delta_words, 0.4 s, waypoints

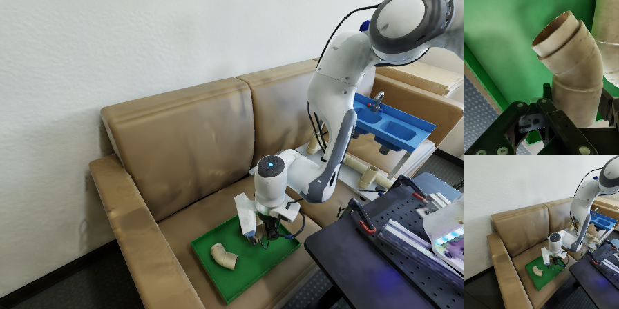R 181 730 431, 15 99 5, -18 -2 98, 50. Camera 820, 5 66 75, 100 -7 0

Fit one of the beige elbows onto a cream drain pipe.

R right 58 up 40 away 57 tipaway 12 cw 26 tipright 9 close 41
